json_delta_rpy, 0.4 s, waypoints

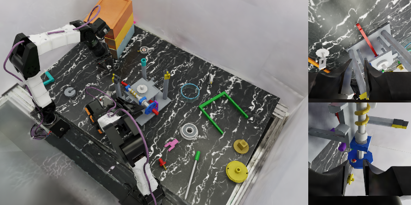R 260 -31 117, 95 -14 -28, 28 -4 96, 30. L 339 208 147, 28 -17 -94, 78 -53 33, 24. Camera -167 -423 1105, 42 31 -85, 60 -80 1

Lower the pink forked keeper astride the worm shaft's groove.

{"right": {"position": {"x": -1.2, "y": -2.2, "z": 5.5}, "rotation": {"roll": -0.1, "pitch": -1.6, "yaw": -0.8}, "grip": 0.33}, "left": {"position": {"x": 0.6, "y": 0.0, "z": 1.0}, "rotation": {"roll": -0.1, "pitch": 0.4, "yaw": 0.6}}}
